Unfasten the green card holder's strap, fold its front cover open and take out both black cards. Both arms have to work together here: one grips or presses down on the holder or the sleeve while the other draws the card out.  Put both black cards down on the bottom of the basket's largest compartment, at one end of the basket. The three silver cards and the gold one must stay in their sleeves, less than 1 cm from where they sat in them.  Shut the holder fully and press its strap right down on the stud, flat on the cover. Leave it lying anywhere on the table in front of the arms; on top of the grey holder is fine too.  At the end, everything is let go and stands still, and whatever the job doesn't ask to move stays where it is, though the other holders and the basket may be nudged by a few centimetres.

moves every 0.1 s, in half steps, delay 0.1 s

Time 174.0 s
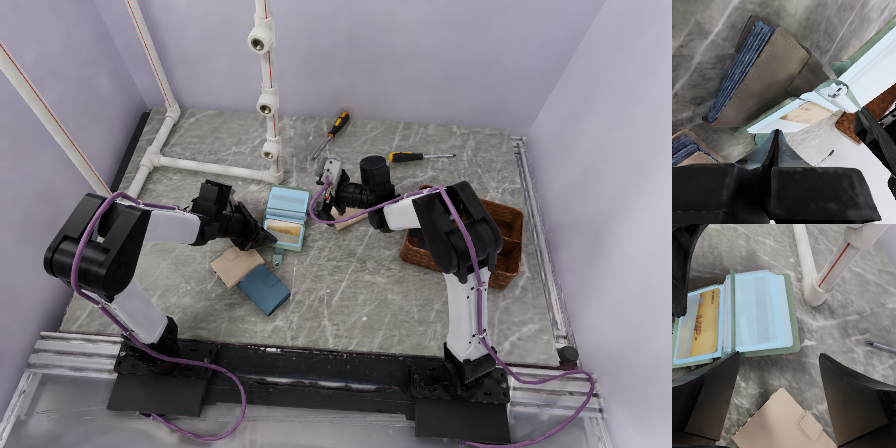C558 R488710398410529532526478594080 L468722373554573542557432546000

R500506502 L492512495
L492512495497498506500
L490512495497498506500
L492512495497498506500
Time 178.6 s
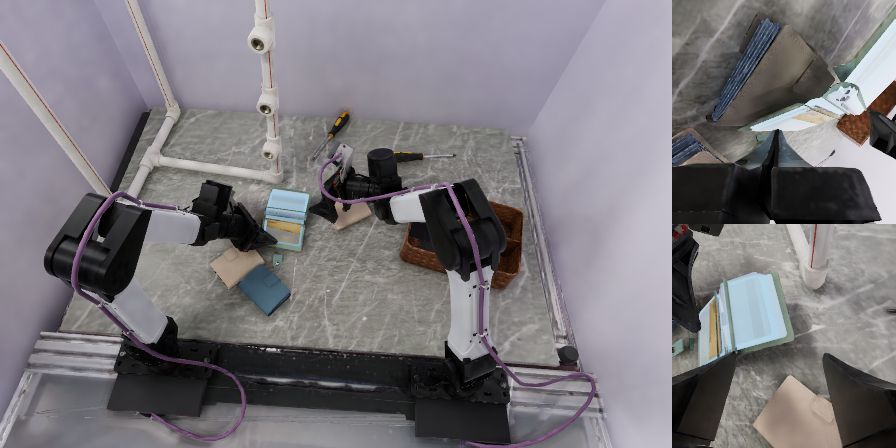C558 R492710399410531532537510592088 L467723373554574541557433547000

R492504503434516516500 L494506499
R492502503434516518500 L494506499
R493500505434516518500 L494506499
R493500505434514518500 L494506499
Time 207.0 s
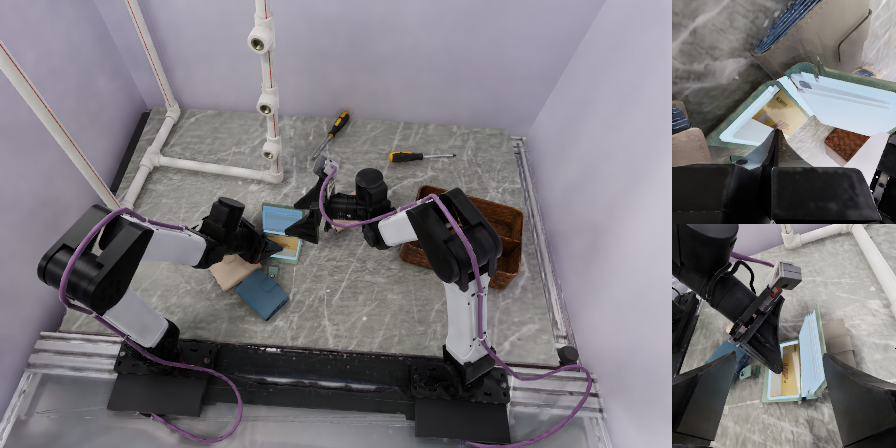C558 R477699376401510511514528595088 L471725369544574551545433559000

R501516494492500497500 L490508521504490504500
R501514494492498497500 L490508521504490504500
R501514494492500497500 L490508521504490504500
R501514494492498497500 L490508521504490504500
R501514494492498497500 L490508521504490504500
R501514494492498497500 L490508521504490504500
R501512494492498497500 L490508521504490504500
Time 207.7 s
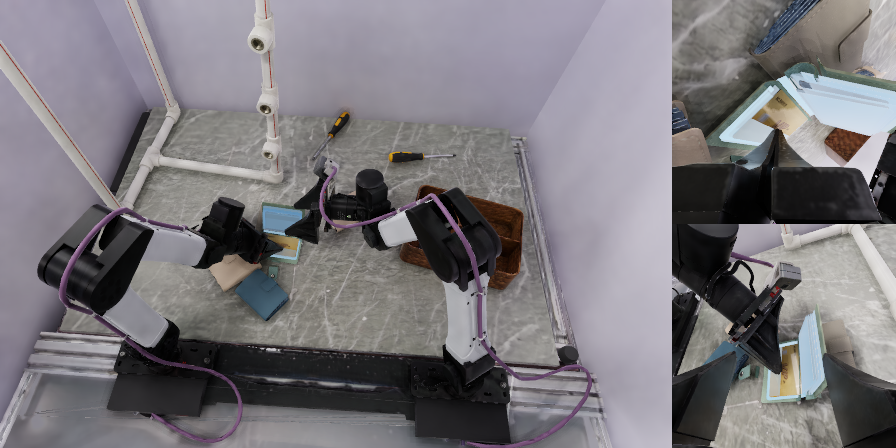C558 R477699376401509512514528595088 L471725369544574551545433559000

R501512494492498497500 L490508521504490504500
R501512494492498497500 L490508521504490504500
R501512494492498497500 L490508521504490504500
R501512494492498497500 L490508521504490504500
R500506496492498497500 L490508521504490504500
R500502498492498497500 L490508521504490504500
R500496502492498497500 L490508521504490504500
R502492504492500497500 L490508521504490504500
R501494512492500497500 L490508521504490504500
R502494520494502495500 L490508521504490504500
R502500522 L490508521504490504500
R504508522498502498500 L490508521504490504500
R502518516 L490508521504490504500
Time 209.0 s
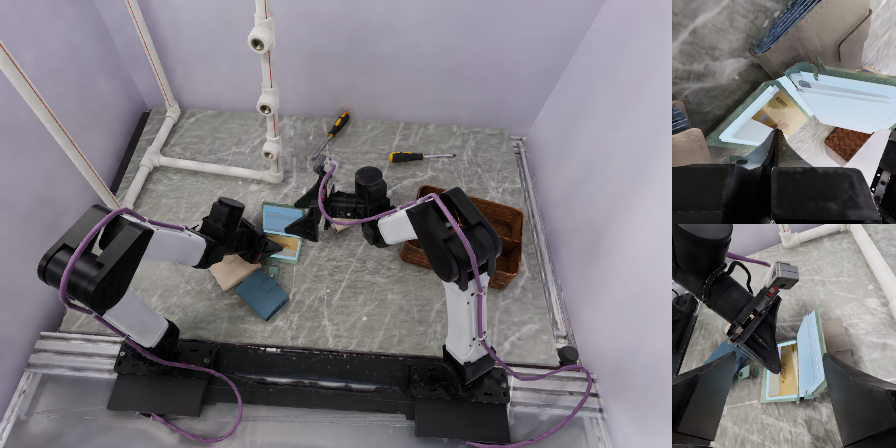C558 R477699378401511512515530594088 L471725369544574551545433559000

R501528510502500498500 L490508521504490504500
R502536500 L490508521504490504500
R501544492500496498500 L490508521504490504500
R501538486496494498500 L492502515504490504500
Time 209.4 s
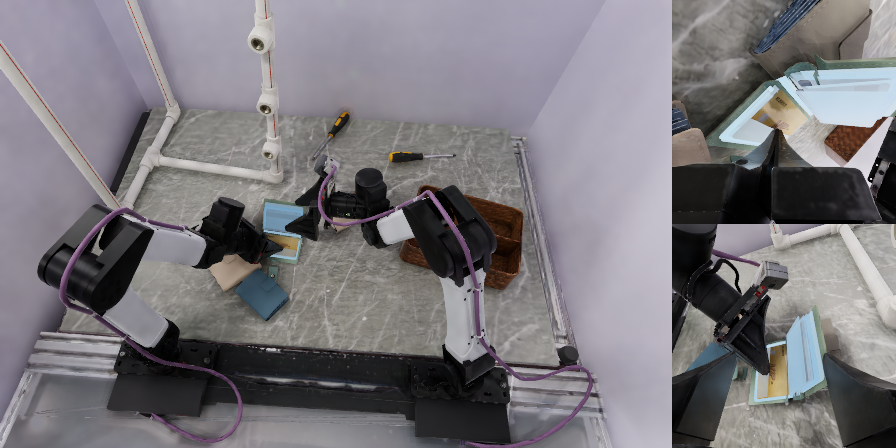C558 R477702381402510515517525595088 L471725369544574551545433559000

R500530480492492497500 L497496510504490504500
R500522474488490497500 L498486504504490504500
R501516472488488497500 L498474502504490504500
R497490488500490502487 L494458501504490502500
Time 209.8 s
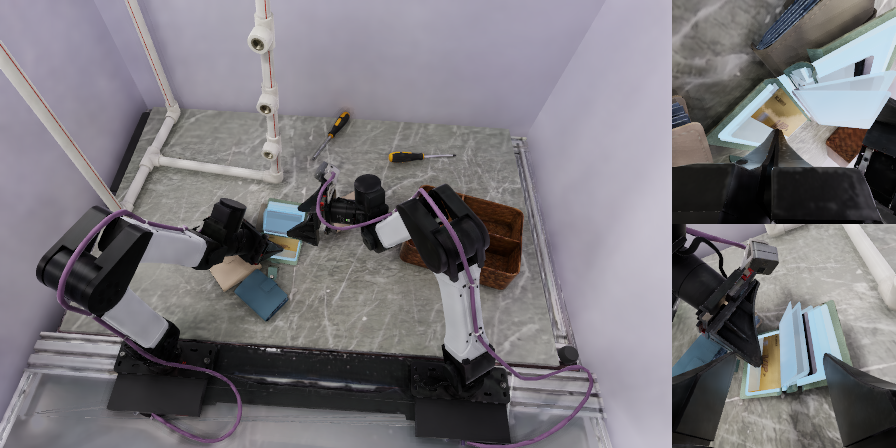C558 R478709380402514516520529594088 L471725368542575551546434559000

R494480495504490504487 L493440507504492498500
R493470511511494507478 L489420505511492495500
R495462530517500510487 L491406505515492489500
R496458540521504510491 L502404520524494484500
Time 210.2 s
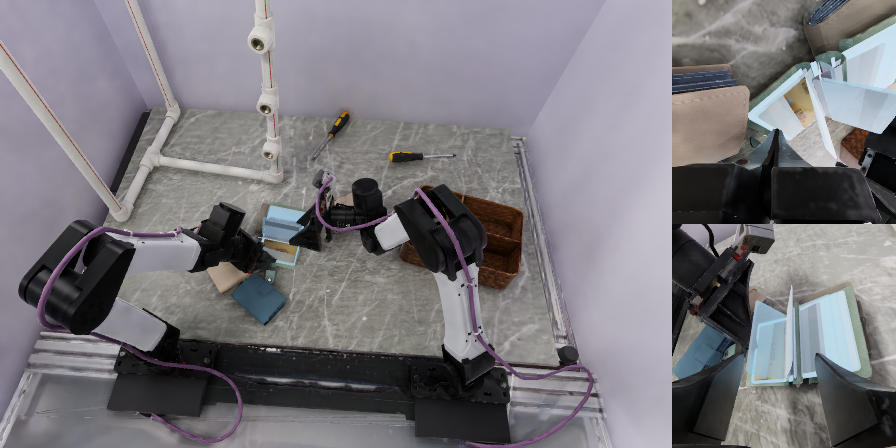C558 R478713375402517509515537592068 L467724360536583544550444565000

R496452546523506510487 L505404527526494482500
R495452550525506510488 L507412529524494482500
R497452552525508510492 L507414529524496482500
R497446556527508511500 L511412535528496481500
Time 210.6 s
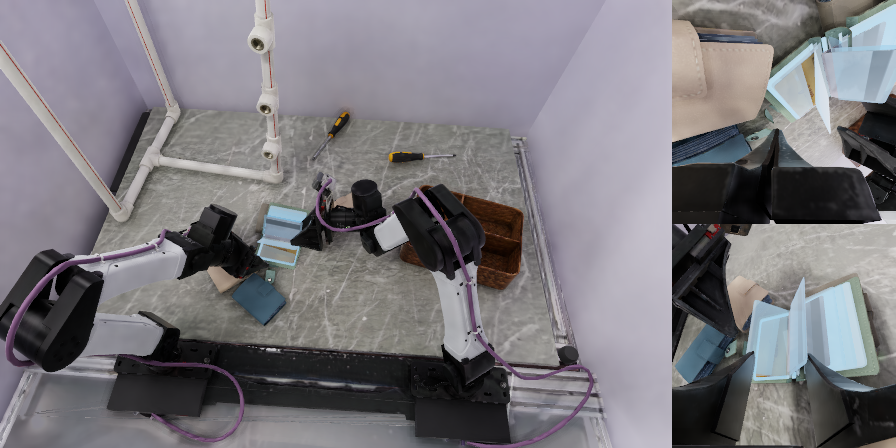C558 R478715374402518507513539591051 L463719354535584543551445566000

R496446558527510511500 L512416539528496481500
R496444560529510511500 L516422546528494481500
R496446564529510511487 L521426554528494481500
R497448568529510511487 L525428559528494479500
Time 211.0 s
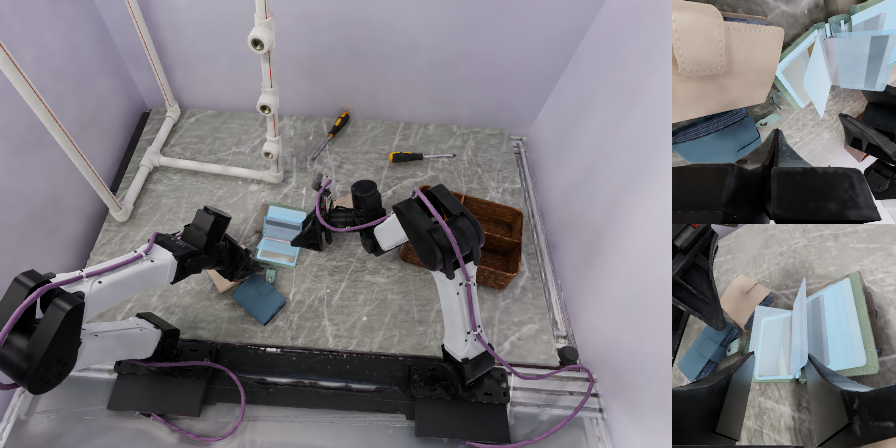C558 R478715373402518506512540591049 L462717351534584542552446566000

R497448572529510511478 L526428563530494479500
R497444574533510513487 L528428565530494477500
R497442576533512513479 L528426567532494477500
R499438578535512513487 L528428565532494477500
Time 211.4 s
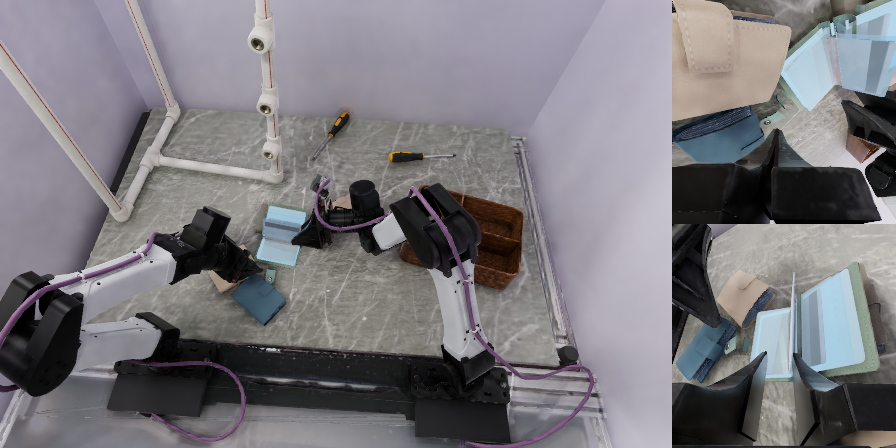C558 R478717373402519504512542590024 L461717351534585542552447567000

R499434578535512513491 L530432561530496479500
R499428578537512514500 L529442553526498482500
R499428574539512514495 L524454541519498486500
R499424574539512516495 L518472526513500489500
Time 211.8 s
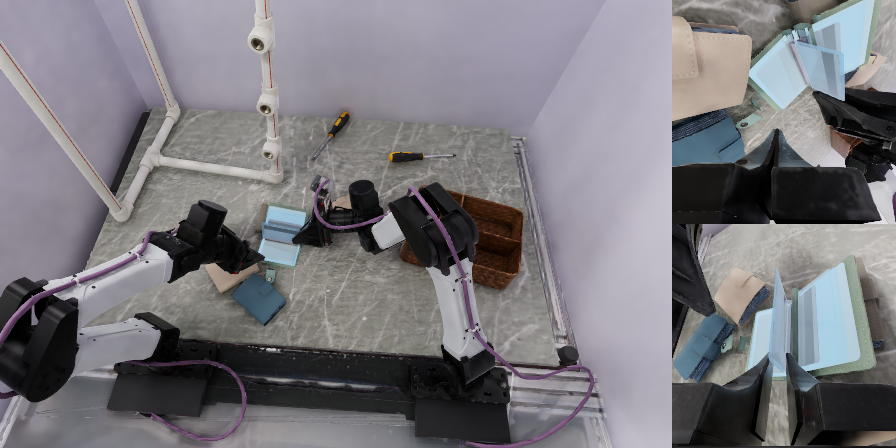C558 R478719374402520503512544589012 L463711356537578550547438563000

R497420574541512516500 L511486515507500495500
R495418574543512516500 L505494507
R495422568541510516500 L502498502
R495432554537508514500
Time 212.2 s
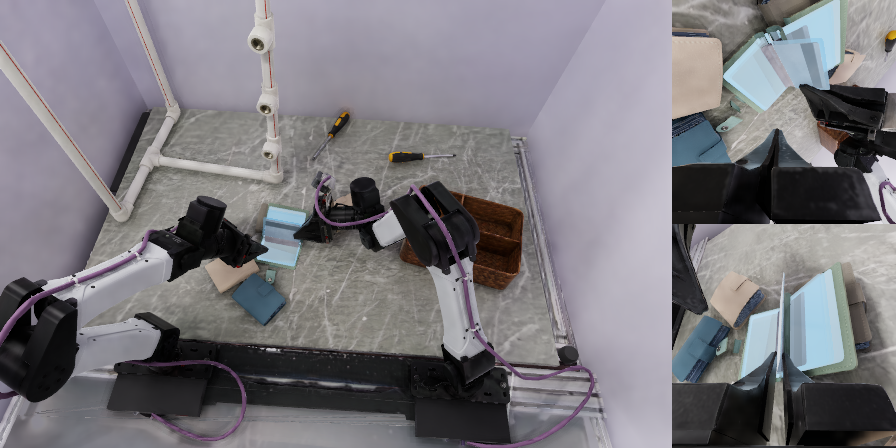C558 R479718377402519506514542590006 L465708359540575553544433560000

R494442538533506513500
R494452524525502510500
R494458516521502508500
R495466512515500508500
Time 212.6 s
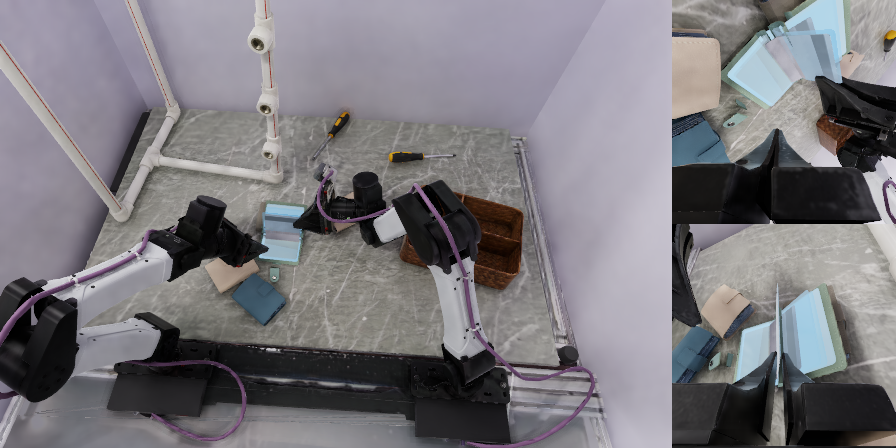C558 R478714382402515510515534593006 L465708359540574554544433560000

R497476506510500505500 L500504498
R498490500 L500504498
R501506494 L498504498
R501512492492498497500 L498504498
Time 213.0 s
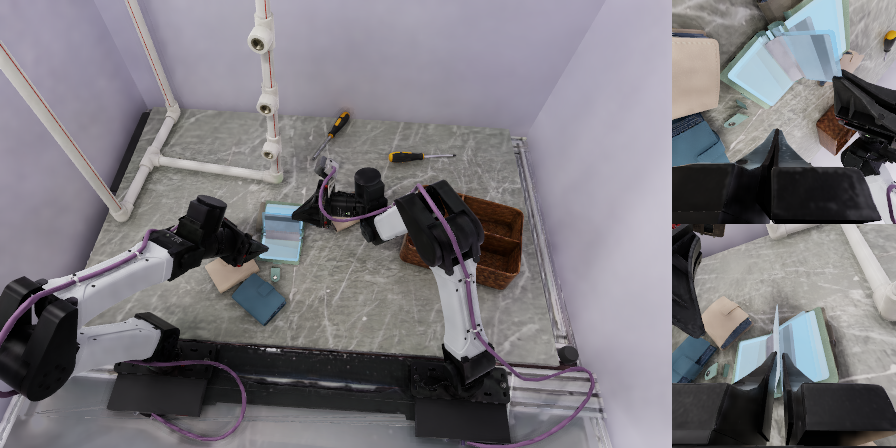C558 R478708384401511512515527595006 L465708360540575553544433560000

R501512492492498497500 L498504496
R501512492492498497500 L498502498
R501512492492498497500 L498502498
R501512492492498497500 L498502498
R501512492494498497500
R501510494
R501506494
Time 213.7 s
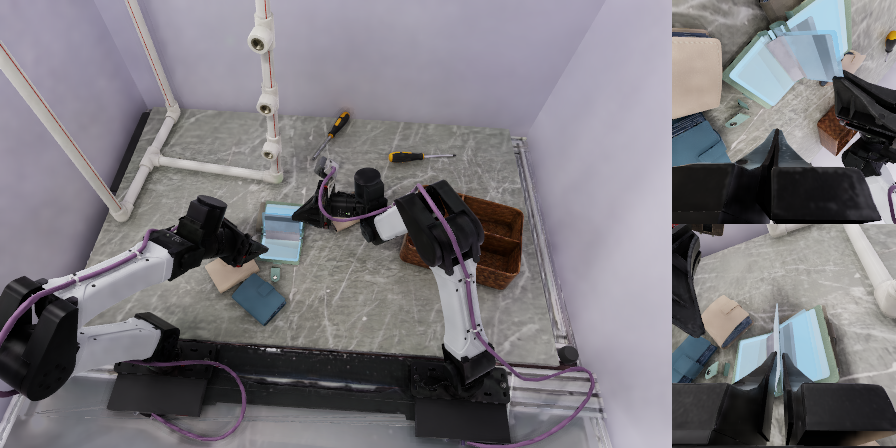C558 R478709384401512512515528595006 L465708359540575553545434560000

R501506494
R500504496
R500504498
R500504498
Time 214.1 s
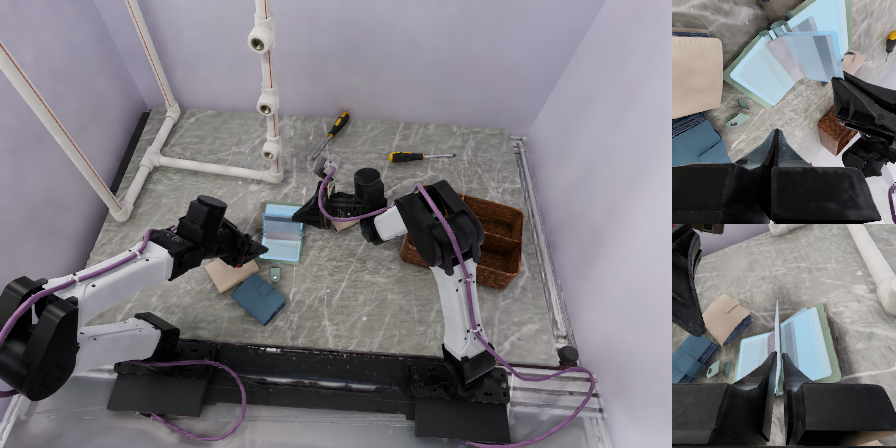C558 R478709384401512511515529595006 L465708359540575553545434560000

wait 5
R503506506486500499500 L504502502492490503500
R507508513472500495500 L505502507481478508500
R512510519462500494500 L507504509473468513500
R516512524458500494500 L503508508466462517500
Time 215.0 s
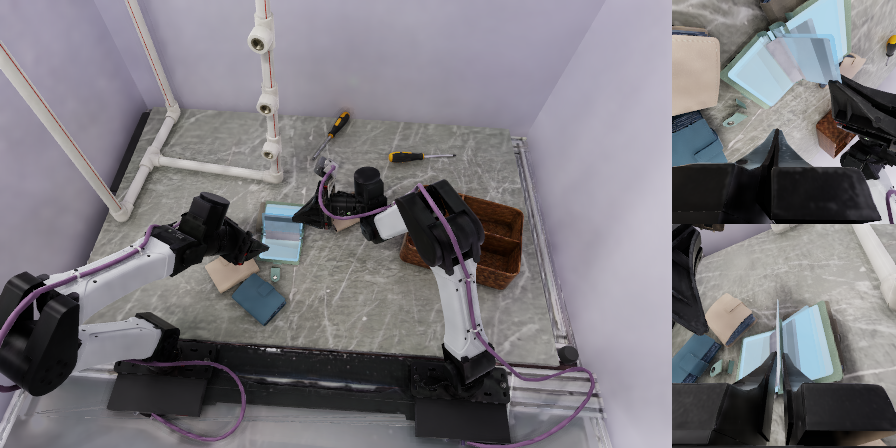C558 R478709384401513510514533593006 L466707360537577551544437564000

R525516514467500491500 L496516504464458521500
R532520501477498488500 L488522501462454522500
R537520491487498487500 L488524497459454524500
R537508491497496488500 L486524495459454524500
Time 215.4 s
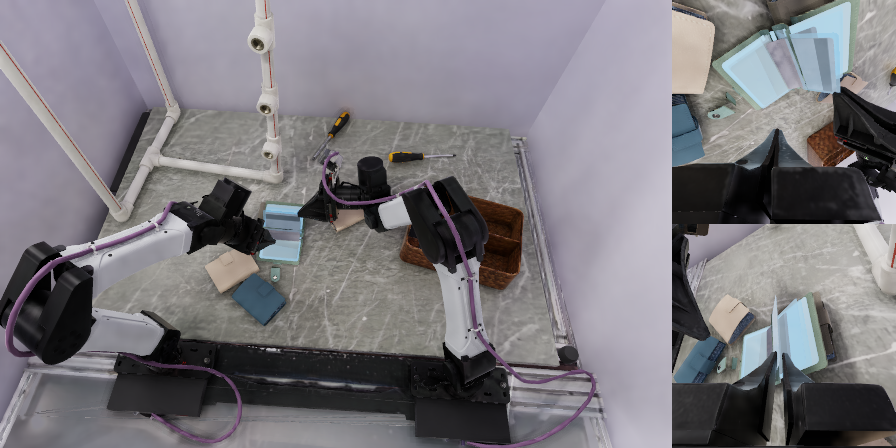C558 R482710387402518509516545588006 L469707363524587543536451579000

R523488490516496481500 L483520490470464521500
R509476487529494475500 L479520486480474516500
R498468484537492467500 L476518480489484513500
R491470487544492464500 L481516484493490511500
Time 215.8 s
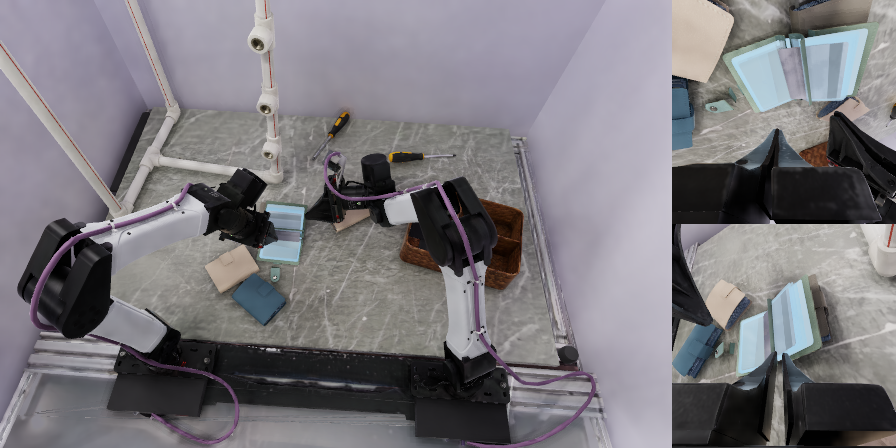C558 R486710386404526509519540590006 L469707364514593534527463589000

R481482486542492464494 L485512489497494510500
R477490490542492464494 L489510489497494508500
R476502496535492467500 L491510491497496506500
R472506503531492469500 L493508493
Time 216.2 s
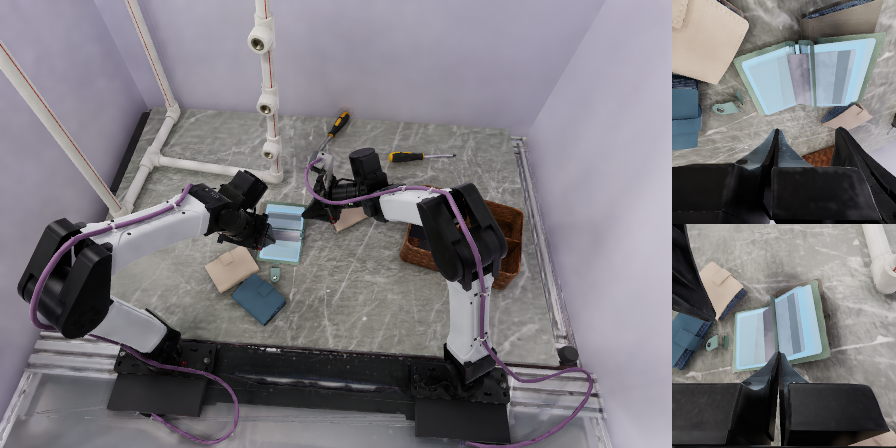C558 R483707383408537510519523596000 L468708363511594533525465590000

R467506507529490473500 L494506495
R465508509527490474500 L496506496
R475520510518492480500 L498510498
R487534511511496485500 L498514500
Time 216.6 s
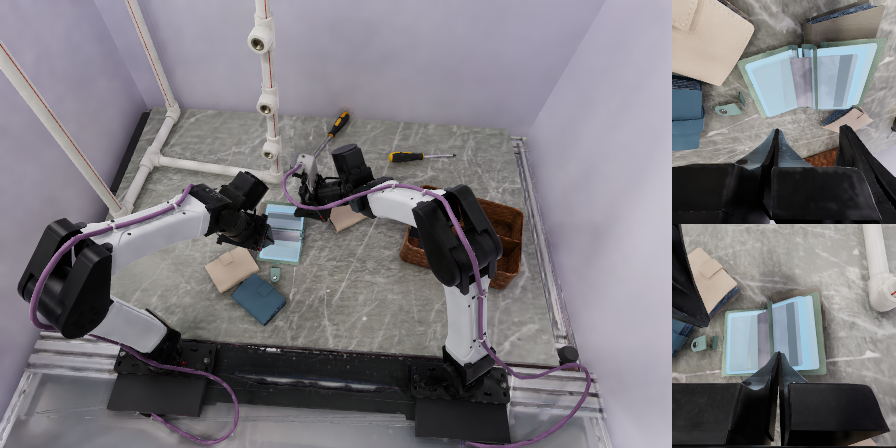C558 R478706384412547511515505599000 L467708363509594533524466591000

R499544512503500488500 L500518502
R501544510501500492500 L500522504
R499536512503500494500 L499524506
R499530514 L501522508
